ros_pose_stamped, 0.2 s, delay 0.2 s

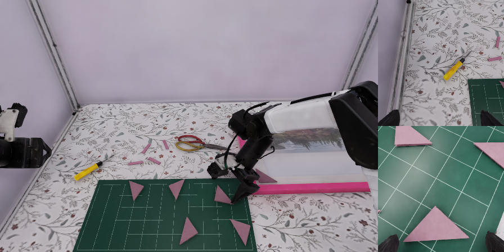R 281 -89 31, -28 55 -79, 88 47 1, 91. L 279 397 206, 69 -5 -72, -6 -100 1, 84. Camera -161 -6 635, 77 2 -64, -2 -100 -5
right_pose: {position: {x: 0.2811, y: -0.0895, z: 0.0308}, orientation: {x: -0.483, y: -0.813, z: -0.173, w: 0.277}}
right_gripper: {position: 0.0909}
left_pose: {position: {x: 0.2792, y: 0.3967, z: 0.2060}, orientation: {x: 0.926, y: -0.029, z: 0.375, w: 0.015}}
left_gripper: {position: 0.0844}

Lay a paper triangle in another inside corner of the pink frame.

right_pose: {position: {x: 0.2766, y: -0.0916, z: 0.0185}, orientation: {x: -0.484, y: -0.813, z: -0.158, w: 0.284}}
right_gripper: {position: 0.0919}
left_pose: {position: {x: 0.2792, y: 0.3966, z: 0.2062}, orientation: {x: 0.926, y: -0.028, z: 0.376, w: 0.015}}
left_gripper: {position: 0.0851}
